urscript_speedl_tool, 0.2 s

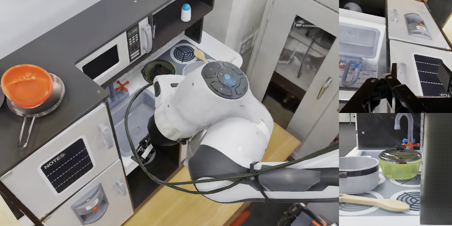R -59 704 390, -41 90 16, -49 -7 -87, 62. Camera 1031, 0 82 57, 100 0 0

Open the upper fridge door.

speedl(in_tool([-0.076, -0.006, 0.105, 0.07, -0.15, -0.14]), a=5)
rq_move(95)
